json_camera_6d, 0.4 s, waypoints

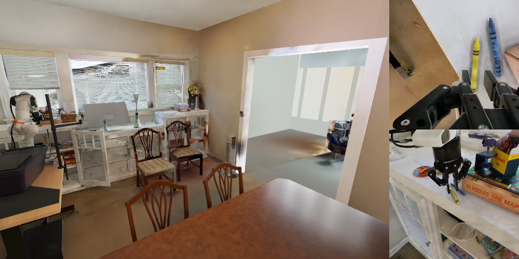R -2100 -80 2564, 1 94 33, -6 -33 94, 24. Camera 1000, 0 -97 -25
{"arm": {"position": [-2.100, -0.080, 2.564], "rotation": [-0.998, 0.026, -0.054, -0.059, -0.332, 0.942], "gripper": 0.024}}

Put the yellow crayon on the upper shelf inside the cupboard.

{"arm": {"position": [-2.103, -0.050, 2.576], "rotation": [-0.998, 0.014, -0.056, -0.057, -0.335, 0.940], "gripper": 0.025}}
